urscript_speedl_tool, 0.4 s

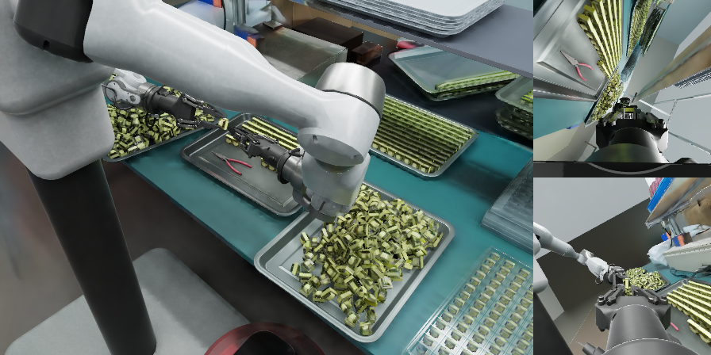R -80 608 879, -71 -1 71, 63 45 64, 17. L -113 606 908, 89 8 -44, 26 -89 37, 24. Camera 764, 0 65 76, 100 0 0

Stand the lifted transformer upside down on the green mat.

speedl(in_tool([-0.038, 0.098, -0.036, -0.19, -1.09, -0.31]), a=5) # right
rq_move(206) # right
speedl(in_tool([0.013, -0.081, -0.098, 0.73, 0.00, 0.61]), a=5) # left
rq_move(201) # left
